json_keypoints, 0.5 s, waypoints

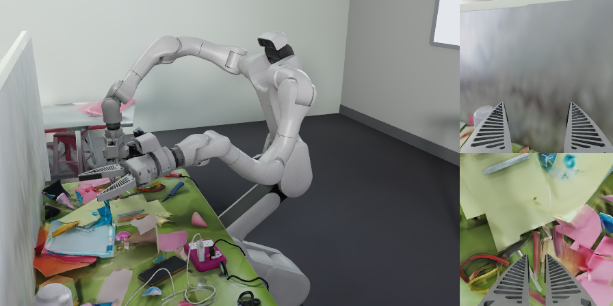R 425 -234 56, 0 0 -100, 95 -32 0, 31. L 610 391 328, 98 19 -11, 20 -98 8, 119. Base. Camera 741 1530 821, -40 -85 -34, -91 42 0
{"right": {"points": [425.8, -233.2, 176.3, 401.3, -225.3, 56.4, 449.5, -241.8, 56.3]}, "left": {"points": [492.5, 368.4, 341.2, 623.4, 323.5, 333.7, 595.7, 458.9, 322.7]}, "base": [0.0, 0.0, 0.000]}

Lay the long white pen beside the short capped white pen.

{"right": {"points": [426.0, -231.0, 147.5, 400.8, -221.7, 27.7, 449.9, -240.1, 27.4]}, "left": {"points": [492.5, 368.2, 341.1, 623.5, 323.5, 333.6, 595.7, 458.9, 322.8]}, "base": [-0.2, -0.3, 0.000]}
